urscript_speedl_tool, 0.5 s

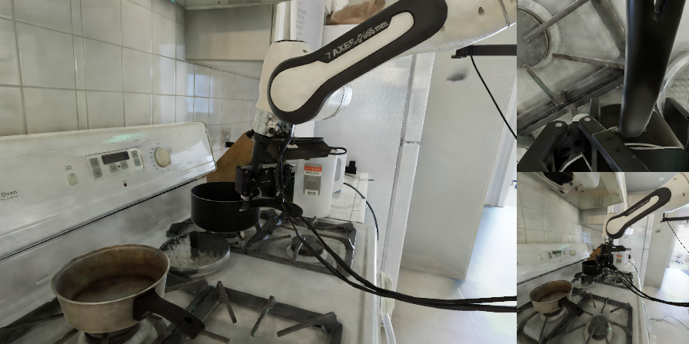R 17 230 651, -10 99 13, -79 0 -62, 63. Camera 339, 2 23 97, 100 -7 0

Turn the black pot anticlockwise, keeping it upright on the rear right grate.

speedl(in_tool([-0.001, -0.001, -0.006, 0.01, 0.01, 0.00]), a=5)
rq_move(225)
